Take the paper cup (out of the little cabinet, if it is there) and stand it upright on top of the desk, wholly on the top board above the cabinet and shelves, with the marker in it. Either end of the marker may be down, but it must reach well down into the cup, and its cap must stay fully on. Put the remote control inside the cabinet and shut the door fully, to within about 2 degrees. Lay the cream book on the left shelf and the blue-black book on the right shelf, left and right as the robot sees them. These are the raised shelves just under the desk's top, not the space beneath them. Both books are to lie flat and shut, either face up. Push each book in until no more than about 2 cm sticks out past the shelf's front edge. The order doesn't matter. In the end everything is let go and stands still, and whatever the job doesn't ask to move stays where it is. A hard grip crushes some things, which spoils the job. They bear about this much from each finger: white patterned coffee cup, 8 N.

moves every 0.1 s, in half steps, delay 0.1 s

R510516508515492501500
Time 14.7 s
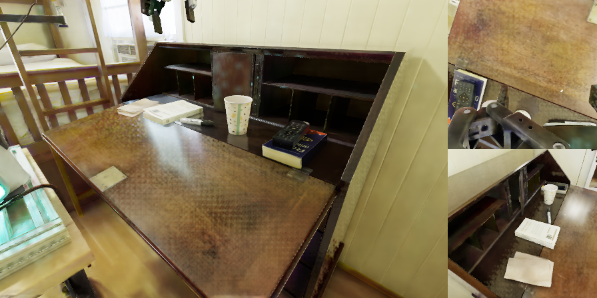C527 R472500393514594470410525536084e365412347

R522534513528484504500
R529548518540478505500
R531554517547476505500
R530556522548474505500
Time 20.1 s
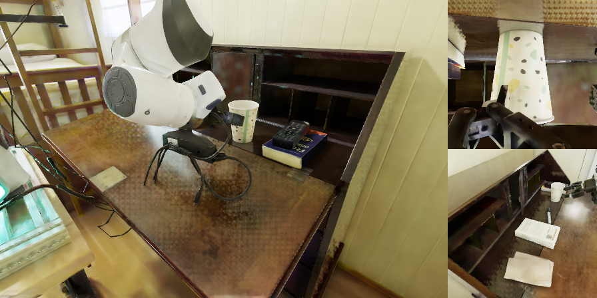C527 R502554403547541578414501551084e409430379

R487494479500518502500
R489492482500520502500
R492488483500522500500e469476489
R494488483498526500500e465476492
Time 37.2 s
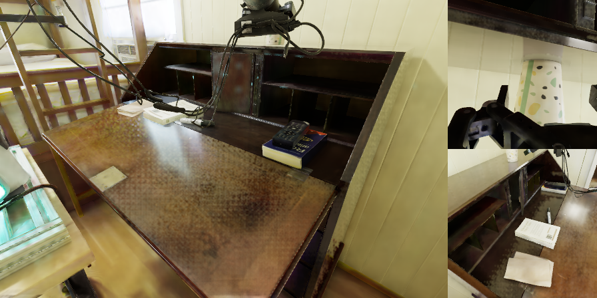C527 R537498457536546581407510535084e403430388

R416508424470458487460
R409510423470456487460
R404518435470456487460
R398526444472454486465
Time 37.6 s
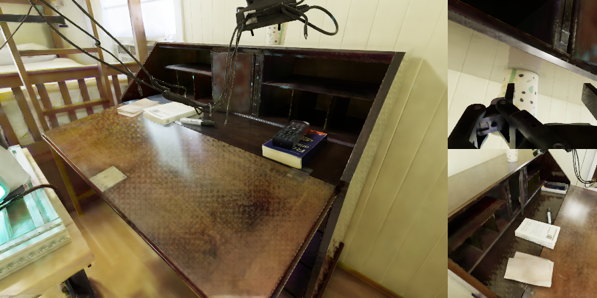C527 R528499446522558579403522511061e401426382

R391538458470454487475
R387546468470454487485
R385552474470454487494e460466452
R383554477472454486500e459466450
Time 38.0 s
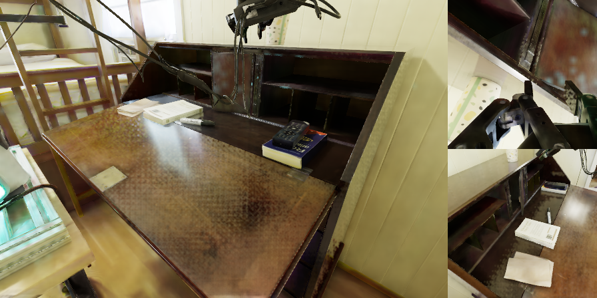C527 R518504441511567573405529488036e398423379

R409536481481468490500
R413534480481468488500
R410538478478466485500
R424530483483474488500
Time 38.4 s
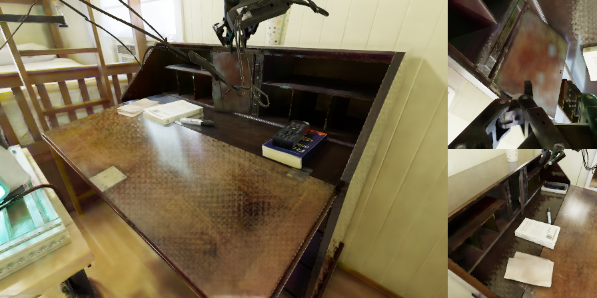C527 R507511439502576565411531467036e395421376

R418534485483472488500
R411540480478466487500
R425532481483474488500
R420536482483470488500
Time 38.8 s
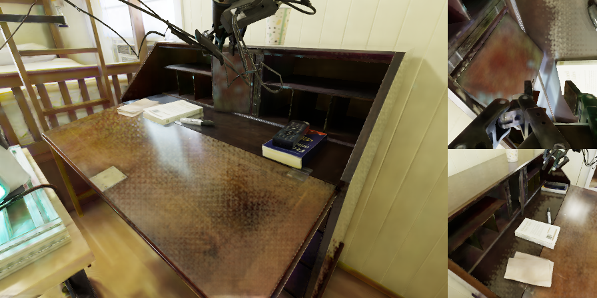C527 R498517438497583556419531450036e392419373

R413540482480466486500
R426532483485472489500
R420534484483470488500
R413538482480466484500
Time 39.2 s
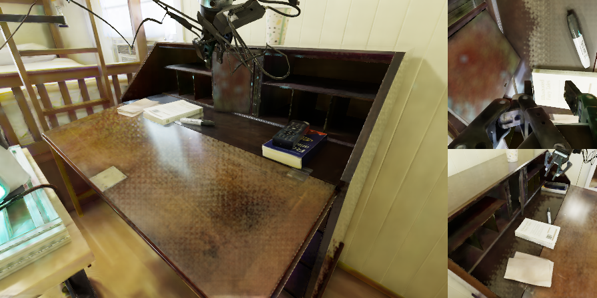C527 R489523436494588547429529436036e389418370

R428530483485472487500
R419534487485470487500
R413538482480466486500
R428530484485472489500
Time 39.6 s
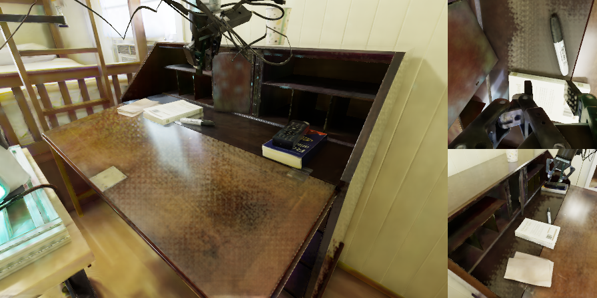C527 R481528434493593535441525423036e387416367

R419534487485470489500
R414538484482468486500
R429530486487476489500
R428536493487478491500
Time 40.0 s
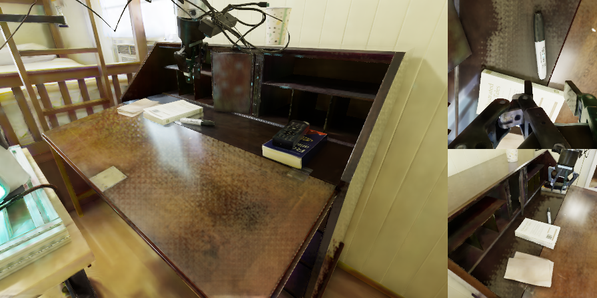C527 R473534432494597524457519412036e385415365

R431542496487476491500
R448556504487480491500
R460560514492486492500
R475556516494490493500
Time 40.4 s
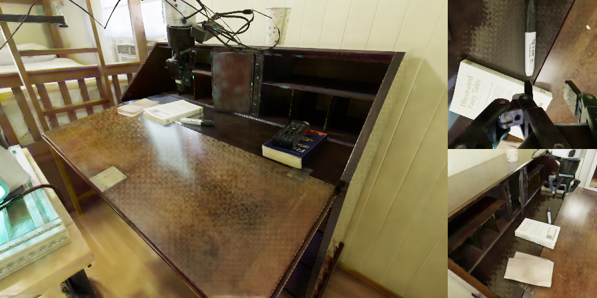C527 R465540433495599517468514406036e384415365

R489552515495494495500
R497546515
R499538515
R504530516
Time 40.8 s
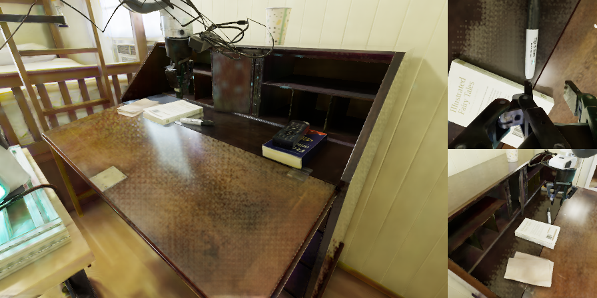C527 R464548435497599513471512405036e385417371

R504524516
R504522516
R504520516
R504520516
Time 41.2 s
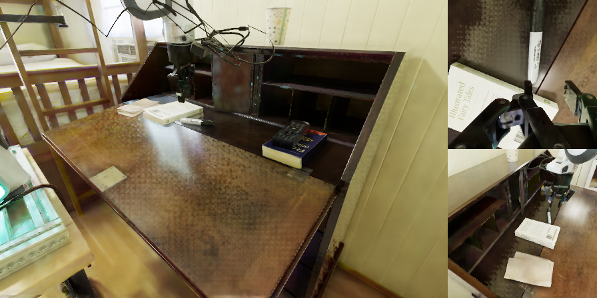C527 R465551436497599513471512405036e386418375

R503516514
R500512510
R499508506
R499504504
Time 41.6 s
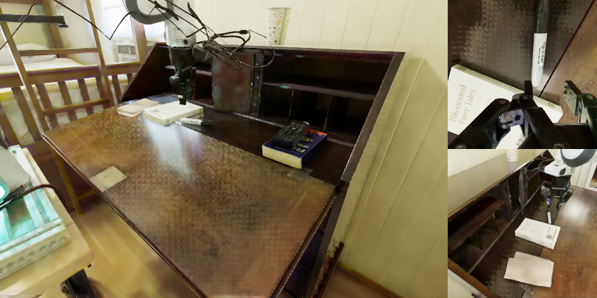C527 R465552438497599513471511405036e386419378

R499502502
R499502502
R497502503
R496502501
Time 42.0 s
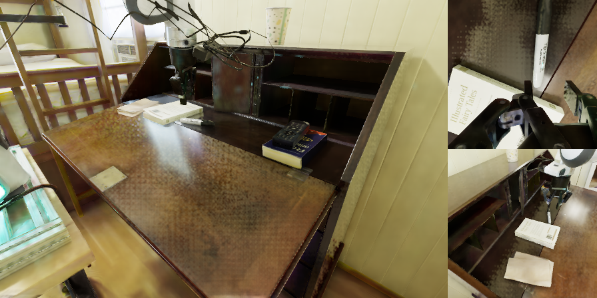C527 R466552438497599514471512405036e386419378

R494502499
R494502499
R494502499
R495502497
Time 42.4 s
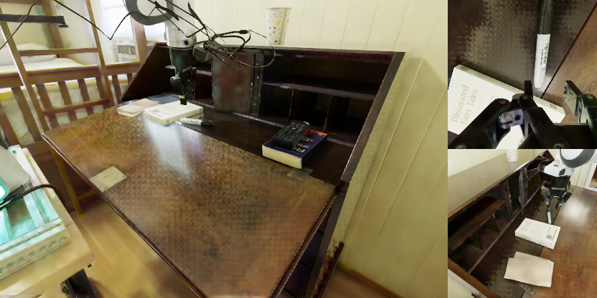C527 R466553438497599514472512405036e386419378

R497500497
hold
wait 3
R497518503
R495540505500504502500
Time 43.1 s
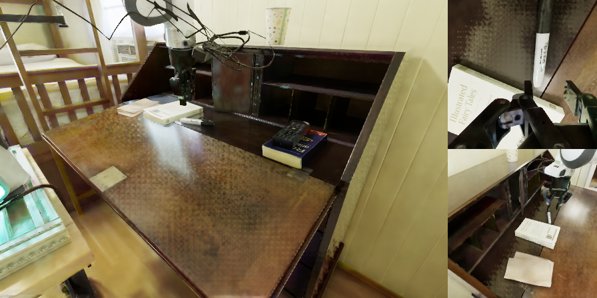C527 R465553438497599514471513405036e386419379

R494556508
R497568511498504500500
R500568510
R502562510
